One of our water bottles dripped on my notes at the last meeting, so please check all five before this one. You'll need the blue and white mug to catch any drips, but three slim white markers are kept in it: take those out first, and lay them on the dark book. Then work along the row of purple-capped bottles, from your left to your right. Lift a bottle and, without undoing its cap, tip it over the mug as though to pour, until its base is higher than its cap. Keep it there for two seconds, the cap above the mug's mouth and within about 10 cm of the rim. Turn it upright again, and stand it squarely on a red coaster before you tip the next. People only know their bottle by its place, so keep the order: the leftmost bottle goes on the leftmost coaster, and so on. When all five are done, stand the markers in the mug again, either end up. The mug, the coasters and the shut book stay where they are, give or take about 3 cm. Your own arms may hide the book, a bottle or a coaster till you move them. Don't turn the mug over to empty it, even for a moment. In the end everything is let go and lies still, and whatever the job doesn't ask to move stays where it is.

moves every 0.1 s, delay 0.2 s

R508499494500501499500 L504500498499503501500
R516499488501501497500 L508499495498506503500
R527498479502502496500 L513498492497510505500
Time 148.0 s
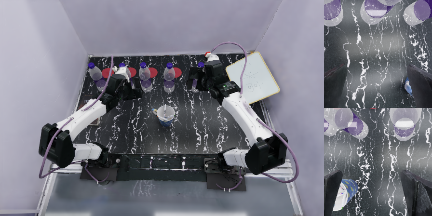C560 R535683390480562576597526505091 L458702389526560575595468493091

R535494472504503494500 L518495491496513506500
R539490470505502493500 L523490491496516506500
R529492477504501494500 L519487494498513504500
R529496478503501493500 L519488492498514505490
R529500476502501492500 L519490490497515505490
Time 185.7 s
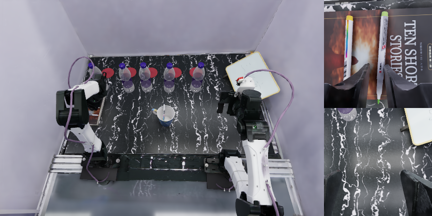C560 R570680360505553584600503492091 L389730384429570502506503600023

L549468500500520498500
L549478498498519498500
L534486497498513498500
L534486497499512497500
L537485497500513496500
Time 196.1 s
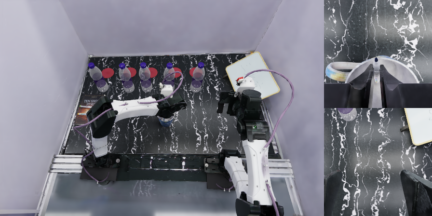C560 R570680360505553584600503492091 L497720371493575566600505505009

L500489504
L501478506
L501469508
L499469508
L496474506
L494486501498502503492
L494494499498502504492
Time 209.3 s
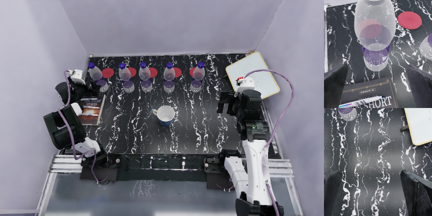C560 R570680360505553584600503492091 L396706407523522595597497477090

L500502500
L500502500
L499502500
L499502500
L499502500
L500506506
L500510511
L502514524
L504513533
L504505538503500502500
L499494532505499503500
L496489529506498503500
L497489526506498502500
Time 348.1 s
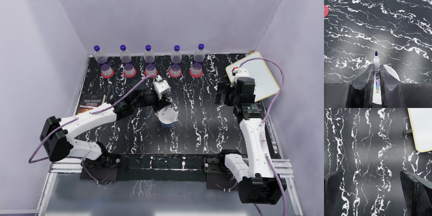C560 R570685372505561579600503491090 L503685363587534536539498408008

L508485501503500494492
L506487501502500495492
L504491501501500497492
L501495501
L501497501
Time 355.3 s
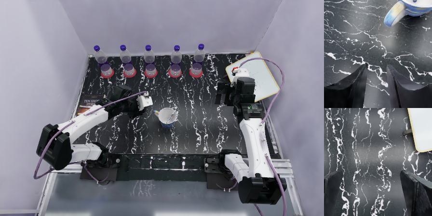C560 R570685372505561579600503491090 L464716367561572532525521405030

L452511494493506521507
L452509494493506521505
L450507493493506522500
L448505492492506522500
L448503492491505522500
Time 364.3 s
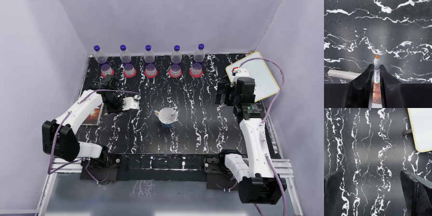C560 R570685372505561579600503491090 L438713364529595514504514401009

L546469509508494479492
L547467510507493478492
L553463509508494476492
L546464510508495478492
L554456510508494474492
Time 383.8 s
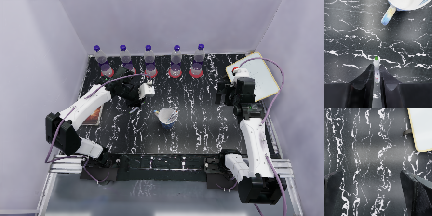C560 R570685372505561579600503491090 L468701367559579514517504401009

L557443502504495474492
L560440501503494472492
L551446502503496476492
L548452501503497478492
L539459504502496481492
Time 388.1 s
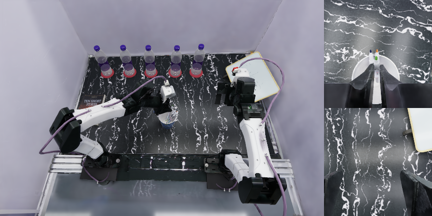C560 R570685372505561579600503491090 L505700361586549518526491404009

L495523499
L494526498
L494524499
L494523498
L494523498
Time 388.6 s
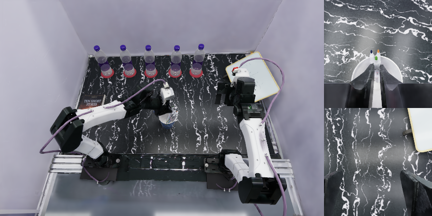C560 R570685372505561579600503491090 L505703361587546519526492404009

L494522498
L494521498
L493522497498501502492
L493522497498501502492
L493521497498501502492
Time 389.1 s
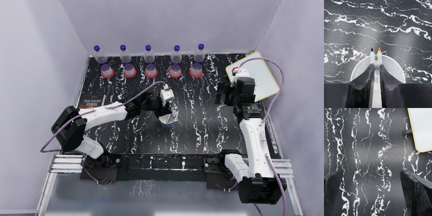C560 R570685372505561579600503491090 L505706361587546520526492404009

L493518497498501503492
L493516497498501502516
L493515497498501502516
L493515497498501502514
L493515496498501503500
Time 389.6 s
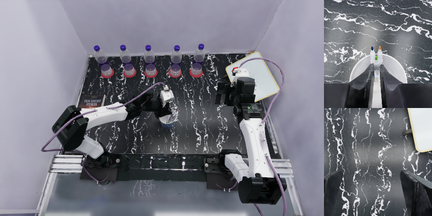C560 R570685372505561579600503491090 L505707361587546520526492404022

L494514496498501503500
L497509496
L498505498
L499502498
hold
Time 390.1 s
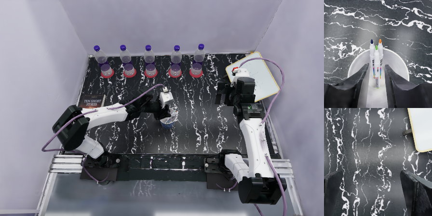C560 R570685372505561579600503491090 L503711361586548519526491404023

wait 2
L496489499
L492477498
L482466499499495500500
L476452502500490499500
L467454508501485499500
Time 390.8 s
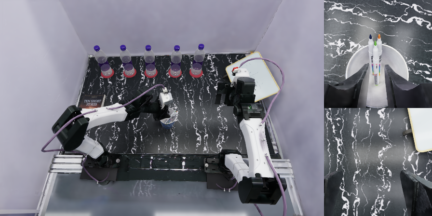C560 R570685372505561579600503491090 L501711360584551518526490404023

L460465512499480501500
L459481514497479503500
L456490513496478504509
L454494512496478504509
L453496511496478504507
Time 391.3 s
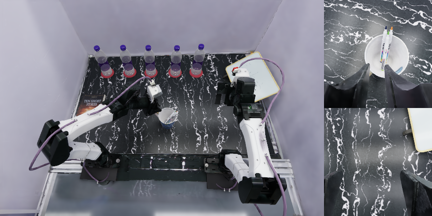C560 R570685372505561579600503491090 L489697363581548533542492410025

L451497509496477504513
L450499508495477505513
L454501507495478504509
L452500507495477504513
L451500506495477504512
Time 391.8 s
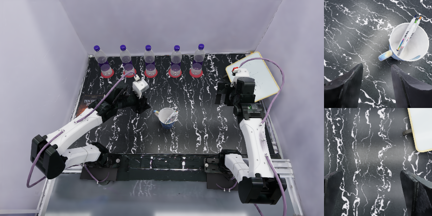C560 R570685372505561579600503491090 L473694368569550552563492423044

L455500504495479504509
L454498504496478504513
L454497503496477504513
L458495504497478503509
L455491504498477503513
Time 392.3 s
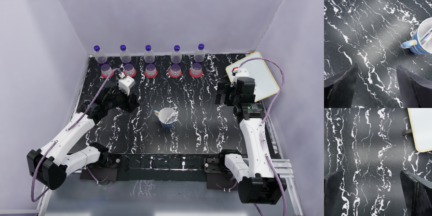C560 R570685372505561579600503491090 L457693370554554565580493440067

L454488505498477503513
L458486505499479502509
L456482505500478502511
L456481504500477502510
L459482504500479502508
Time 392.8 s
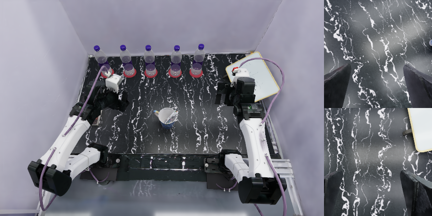C560 R570685372505561579600503491090 L442692372535558574592494461083

L462482503501480502500
L467484502501483502500
L469485501501484502500
L473484501501485501500
L477484501502487501500
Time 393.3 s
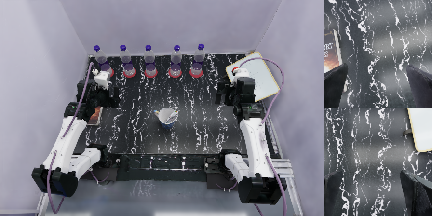C560 R570685372505561579600503491090 L429690374517560578598497481090

L483485500502490501500
L485486500502491501500
L486486500502491501500
L485486501502491501500
L484485501502491501500
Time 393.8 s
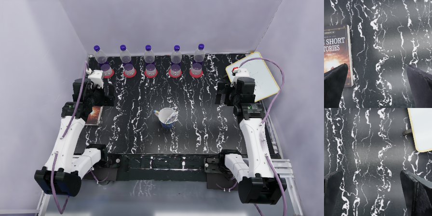C560 R570685372505561579600503491090 L424689374510560579599498489090

L484486501502491500500
L488486500502492500500
L492487500502494500500
L495488500502495500500
L495488500502496500500
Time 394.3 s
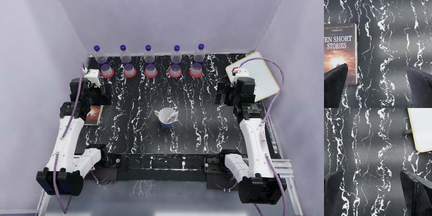C560 R570685372505561579600503491090 L421688374505560580600499495090

L495488500502496500500
L495488500502496500500
L496489501502496500500
L496494500501497500500
L498499499
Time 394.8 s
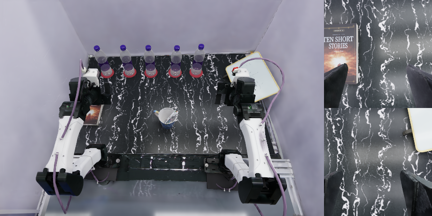C560 R570685372505561579600503491090 L420685375503559581600499497090

hold
hold
hold
hold
hold
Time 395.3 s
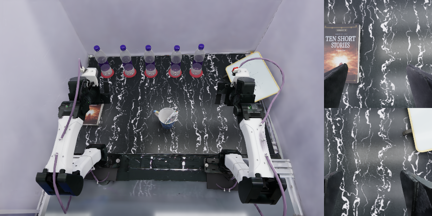C560 R570685372505561579600503491090 L420685374502559581600499499090

hold
hold
hold
hold
hold
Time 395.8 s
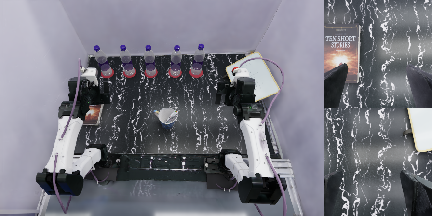C560 R570685372505561579600503491090 L420685374502559581600499499090

hold
hold
hold
hold
hold
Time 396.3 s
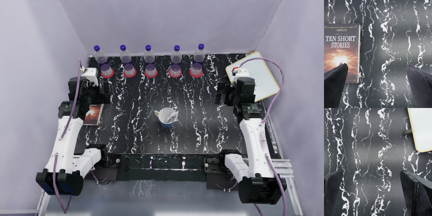C560 R570685372505561579600503491090 L420685374502559581600499499090

done
